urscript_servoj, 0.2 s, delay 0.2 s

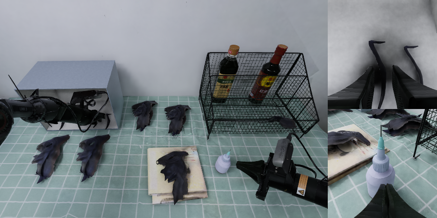R joints -29 109 -14 -78 -68 -5, 262 -203 64, 56 72 -40, 80 -60 4, 0. L joints 6 122 -70 -63 19 64, 485 297 23, 53 -19 -83, -7 -98 18, 19. Camera 26 38 561, 69 -2 -72, -2 -100 1
servoj([-0.5082, 1.8968, -0.2430, -1.3596, -1.1823, -0.0871]) # right
rq_move(255) # right
servoj([0.0995, 2.1260, -1.2198, -1.1012, 0.3378, 1.1093]) # left
rq_move(206) # left

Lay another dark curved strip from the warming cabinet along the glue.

servoj([0.1007, 2.1348, -1.2163, -1.1033, 0.3402, 1.1144]) # left
rq_move(239) # left
